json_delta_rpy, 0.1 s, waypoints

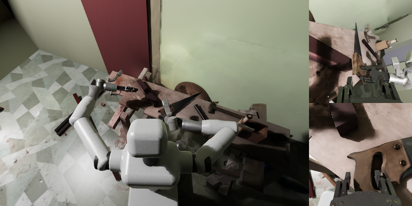R 418 -69 23, 62 21 -76, 31 -95 -1, 51. L 545 146 164, 8 -95 -29, -41 -30 86, 54. Camera -162 -29 1145, 52 3 -85, 4 -100 -1

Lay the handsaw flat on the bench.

{"right": {"position": {"x": -9.8, "y": -5.3, "z": 10.0}, "rotation": {"roll": -0.1, "pitch": 0.0, "yaw": -0.1}}, "left": {"rotation": {"roll": 0.1, "pitch": -0.1, "yaw": 0.0}}}
